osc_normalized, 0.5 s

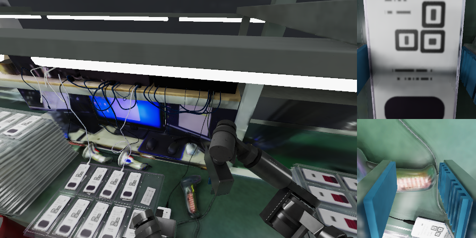R 353 -132 187, 1 -2 -100, -99 -13 -1, 30. L 257 74 36, 21 -4 -98, -16 -99 1, 62. Base. Camera 57 0 741, 80 0 -60, 0 -100 0

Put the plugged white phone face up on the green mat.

[0.000, 0.000, 0.000, 0.000, 0.000, 0.000, 0.21, -0.001, -0.012, -0.018, 0.000, 0.000, 0.000, -0.35, 0.000, 0.000, 0.000]
